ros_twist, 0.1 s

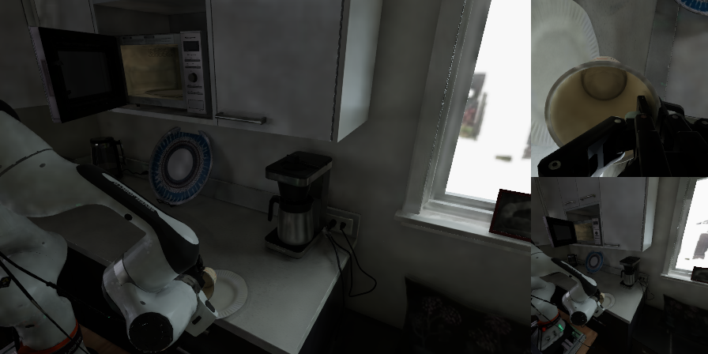R 273 -251 169, 82 43 -38, 36 14 92, 10. Camera -237 -726 712, 82 44 -37, 47 -88 0

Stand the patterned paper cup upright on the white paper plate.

twist: {linear: {x: -0.003, y: 0.001, z: -0.001}, angular: {x: 0.00, y: 0.00, z: 0.00}}
gripper: {position: 0.010}
